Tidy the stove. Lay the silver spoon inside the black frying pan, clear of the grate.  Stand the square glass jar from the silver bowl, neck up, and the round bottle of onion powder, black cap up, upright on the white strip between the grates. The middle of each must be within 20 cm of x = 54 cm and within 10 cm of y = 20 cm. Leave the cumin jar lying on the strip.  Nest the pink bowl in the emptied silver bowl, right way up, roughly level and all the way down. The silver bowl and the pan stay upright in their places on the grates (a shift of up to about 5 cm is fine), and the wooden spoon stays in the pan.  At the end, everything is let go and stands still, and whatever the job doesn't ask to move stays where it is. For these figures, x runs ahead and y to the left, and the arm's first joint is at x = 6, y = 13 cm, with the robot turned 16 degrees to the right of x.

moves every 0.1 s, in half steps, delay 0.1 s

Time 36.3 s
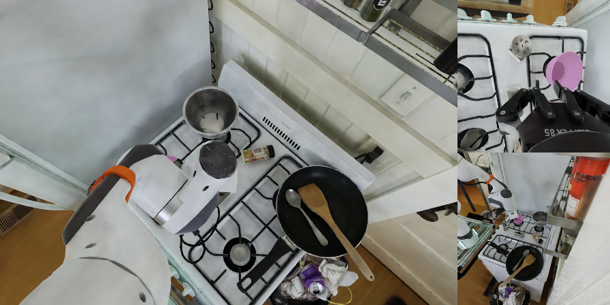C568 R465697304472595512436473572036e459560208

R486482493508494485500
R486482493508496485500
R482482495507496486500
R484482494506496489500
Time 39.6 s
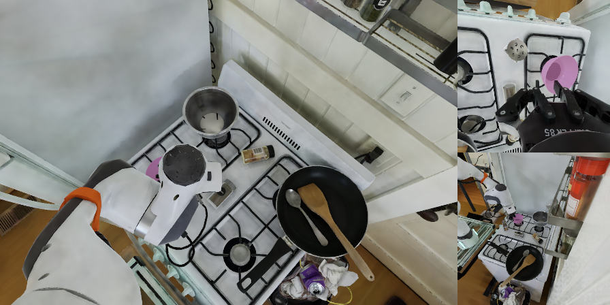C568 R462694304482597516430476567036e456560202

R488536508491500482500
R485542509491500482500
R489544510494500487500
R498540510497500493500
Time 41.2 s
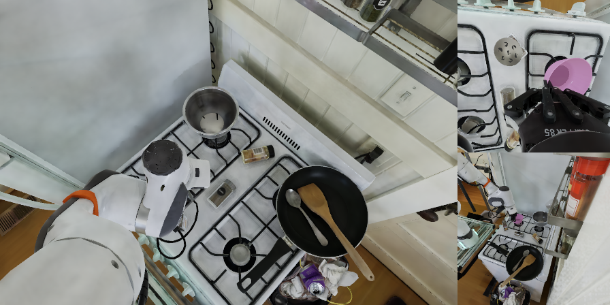C568 R460704306492599511428487568003e457561213

R503490501
R504480503
R504464505
R504450505
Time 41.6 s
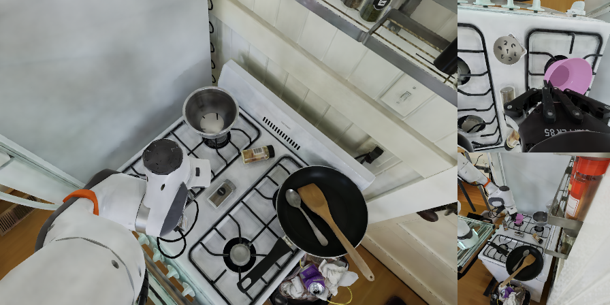C568 R460703306492599511428486569003e457561213

R506428504
R510410502
R509424496
R506446490
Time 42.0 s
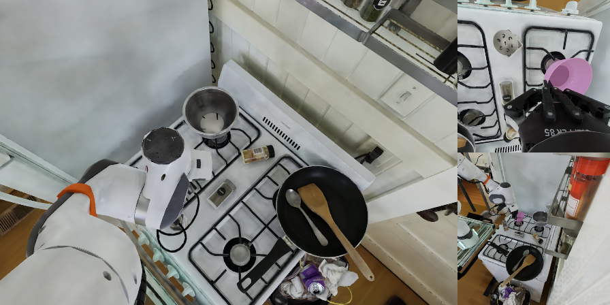C568 R461696309491599512428486568003e456560210

R503470483
R502486481
R500492482
R500492482
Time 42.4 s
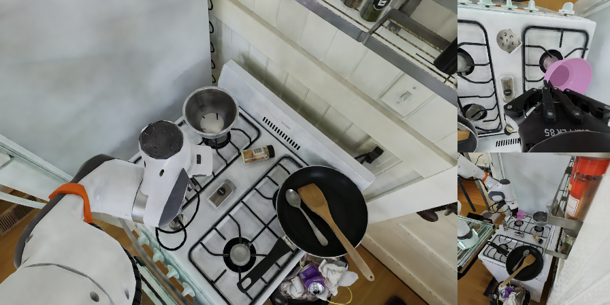C568 R461692310492599512428486568003e455560206

R502490486
R502490490
R501492493
R499496494
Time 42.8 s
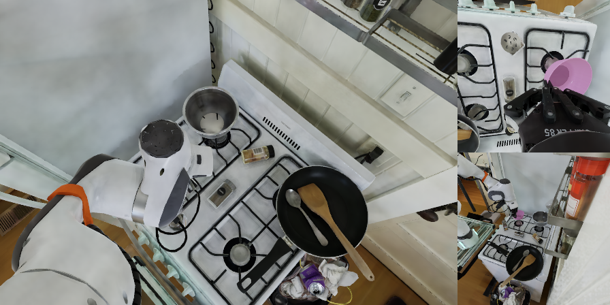C568 R462691308492599511428487568003e455560205

R497500495
R496504497
R497504499
R496502502
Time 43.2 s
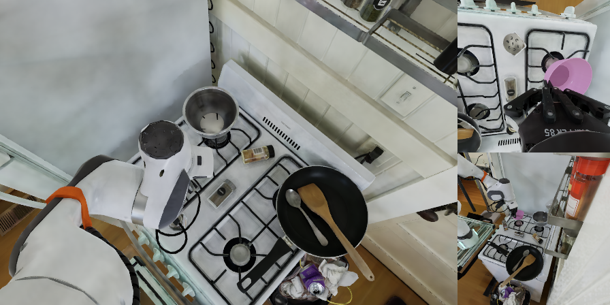C568 R462691308492599510428487568003e455560204

R497502504
R497502504
hold
hold
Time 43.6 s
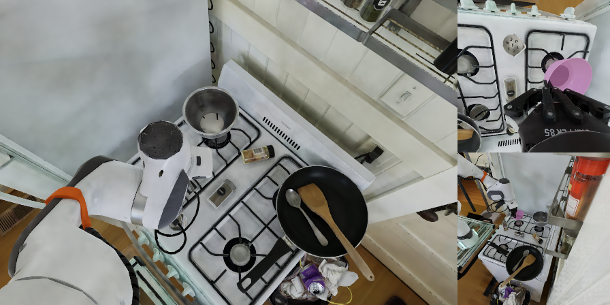C568 R461691307492599510428487568003e455560204

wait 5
R511476519502508499498
R522452534500518500498
R537432560500530500498
R549422576498540501498
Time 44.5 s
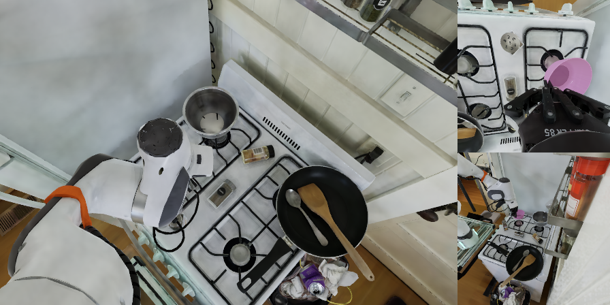C568 R463688310493599512432486572003e455560204

R554430583495546503498
R553446585493548503498
R539470568493536503498
R537486573492538506498
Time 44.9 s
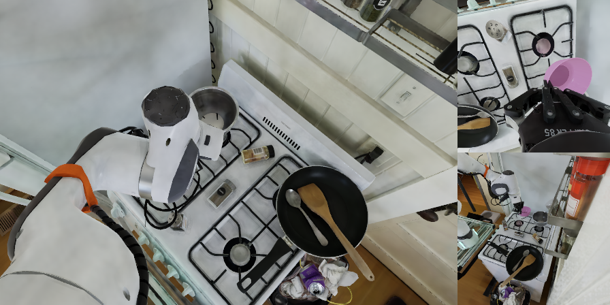C568 R470677321496599515449485585003e456560206

R537494578492540506498
R531496565491532504498
R532502573491534504498
R533506580492538506498
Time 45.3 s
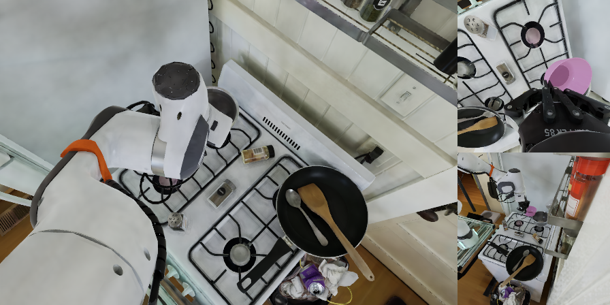C568 R475675330498599515466485593003e459561213

R529506570492532506498
R530520577492532506498
R531532580492532506498
R528534569493528503498
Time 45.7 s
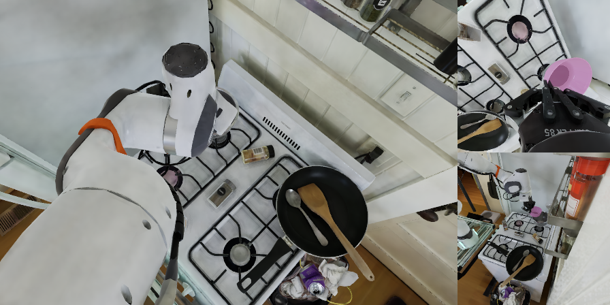C568 R479676340499599514483486597003e462564222

R524552564493524503498
R521566559493520503498
R514558549495514504498
R508562540497508504498
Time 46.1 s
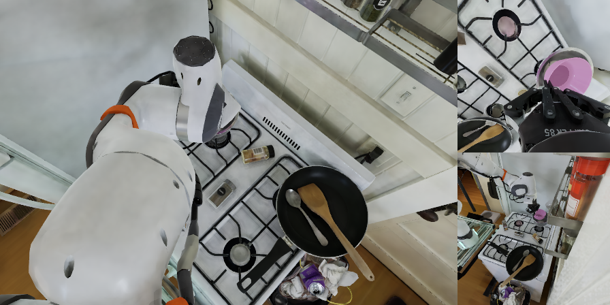C568 R482683347500599512495488599003e466568232

R504560531
R501552526
R500546520
R502538519
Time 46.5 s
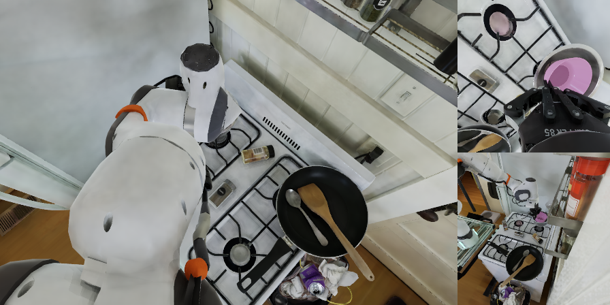C568 R483692349500599511497489599003e468571238

R501532517
R501522515
R501520515
R501518515
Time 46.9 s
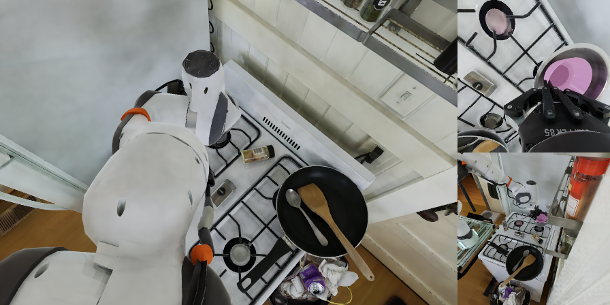C568 R483696350500599511497489599003e469573240

R501520513
R501522513
R501522513
R501518513
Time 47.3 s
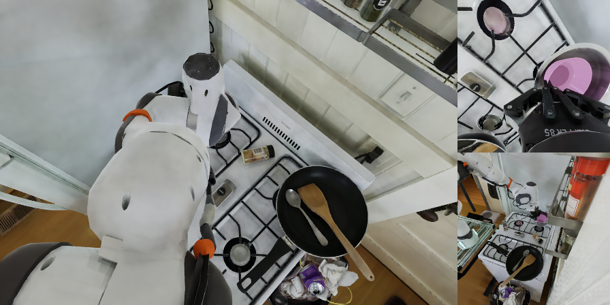C568 R483699350500599511497489599003e470573242

R501512511
R501506511
R501504511
R501502511
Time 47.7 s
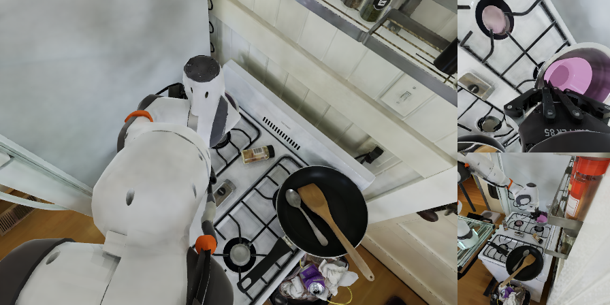C568 R483700350500599511497489599003e470574242

R501502511
R502502510
R502504508
R501504506
R500502504
hold
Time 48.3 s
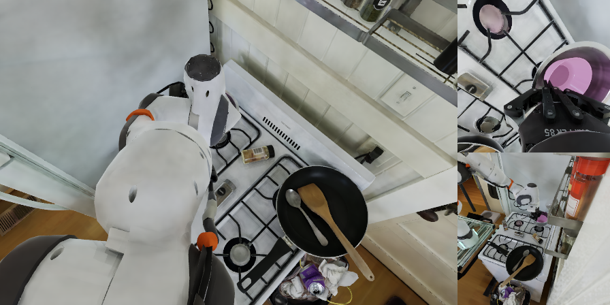C568 R483700352500599511498489599003e470575243

hold
hold
hold
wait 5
R498498496500500500514
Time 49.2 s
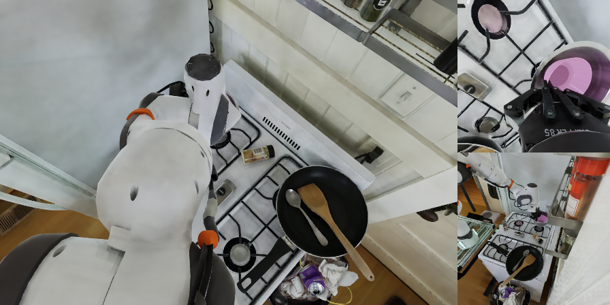C568 R483701352499599511498489599003e470575244

R498498496500500500514
R498498496500500500512
hold
R500482496
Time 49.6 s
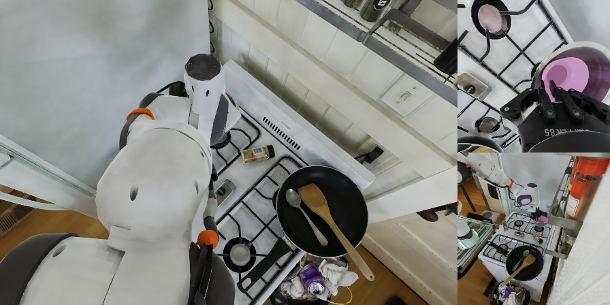C568 R483701352499599511498489599017e470575243

R499464494
R509432496
R517406494
R552394498496500502506
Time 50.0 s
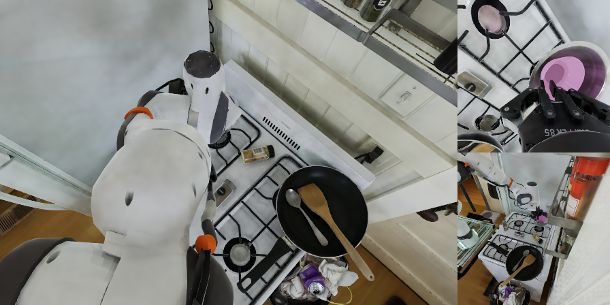C568 R484696353500599513498487599017e470574242

R585392502496500502506
R604424495496496506520
R609458488494494510515
R593486483493492512513
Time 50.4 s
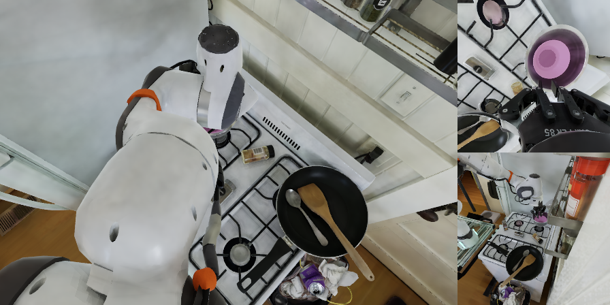C568 R495681354501599513499487599030e470571237

R581512475490486520518
R571530473488482530515
R556534478488482530515
R555546476488480535515
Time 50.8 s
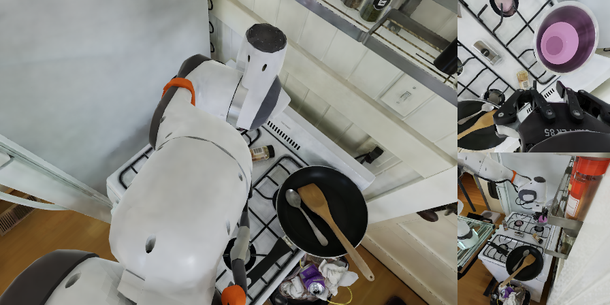C568 R508681349493599509497491600050e475572237

R551554472487478539508
R535546481489480534506
R534554479490480536500
R528556480490480536500
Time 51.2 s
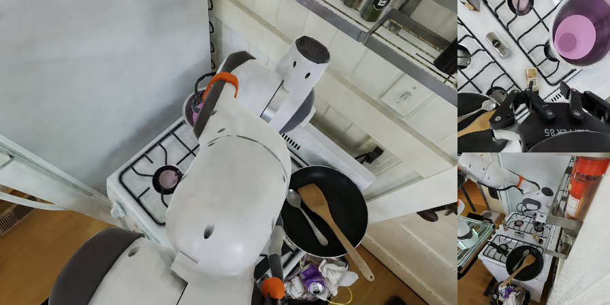C568 R516688343478598501490497599062e483577241

R521550483492482535500
R519548489495484531500
R515542495495486527500
R512536497498488523500
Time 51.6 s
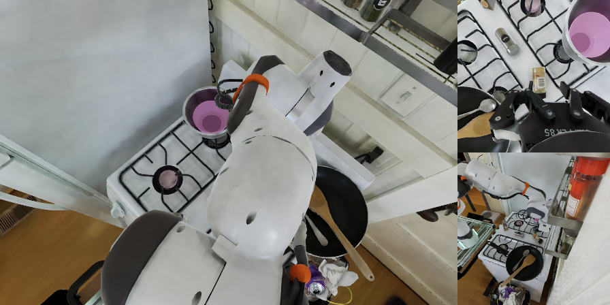C568 R520695338466594494483501599062e490584245

R506530499499490521500
R504520503500492518500
R504516503501494515500
R502514504501496513500
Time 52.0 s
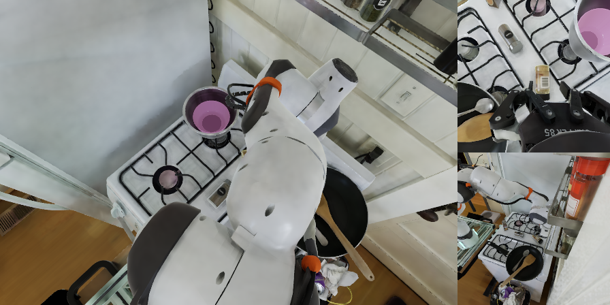C568 R522700337461591490480502598062e494588248

R502514504501496511500
R501516502501496511500
R503518501501496513500
R503514501502496510500
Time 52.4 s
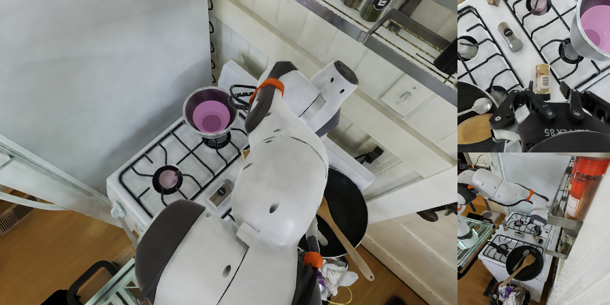C568 R522703337460591490480502598062e495590249

R503508501502496510500
R501504502502496510500
R499500503502496510500
R499498503502496510500
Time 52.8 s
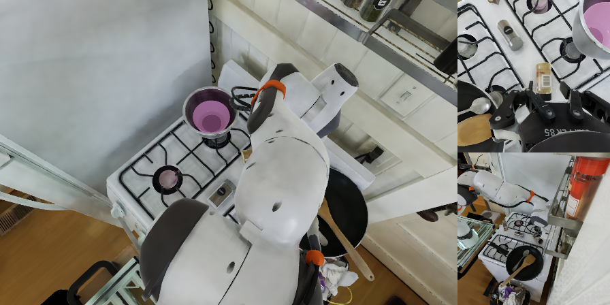C568 R523704337459591489479502598062e496591250

R499498503502496510500
R501500502502498508500
hold
hold
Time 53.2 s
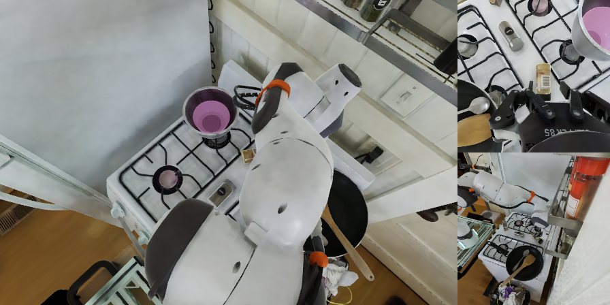C568 R523704337456589490478501598062e497592250

hold
R496500502
R496498502
hold
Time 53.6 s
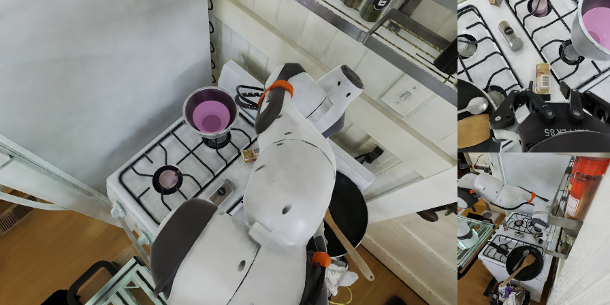C568 R523704337455589490478500597062e498593250

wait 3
R510520498
R520542500499504498500
R524560500
R525572501
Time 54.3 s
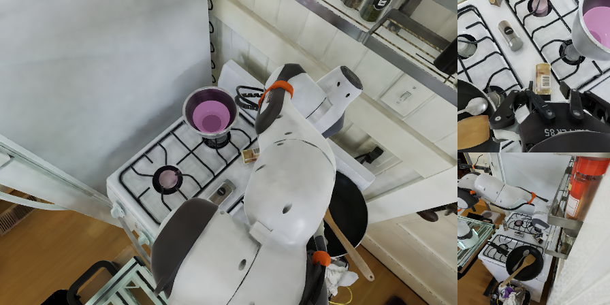C568 R523706337454588489478500597062e499594250

R521570508
R516562510
R515548513505502496500
R514538511505502496500
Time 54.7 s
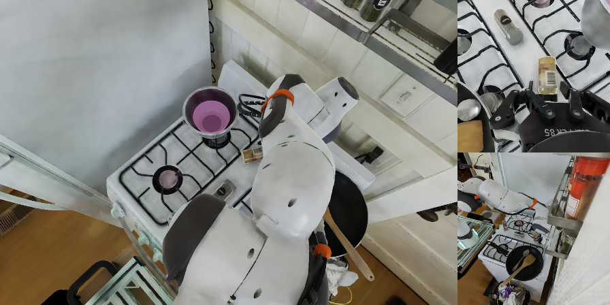C568 R524715336454588489479502598062e501598252

R514524511505502496500
R513516509505500496500
R513510509505500496500
R513508509505500496500
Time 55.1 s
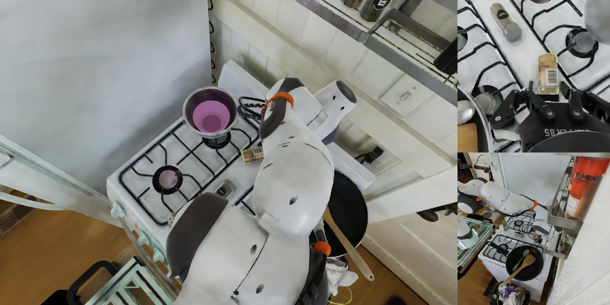C568 R524717336453588489480502598062e501600253

R513510509505500496460
R512510507505500496460
R510510506503500496460
R506508504503500496460
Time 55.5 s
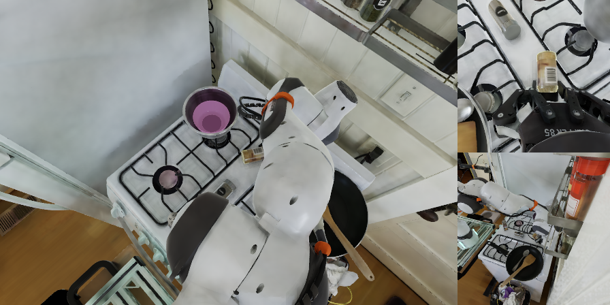C568 R525718337454588490480501598046e501600253

R504508503502500499460
R503508501502500499460
R503498501502500499460
R500488500
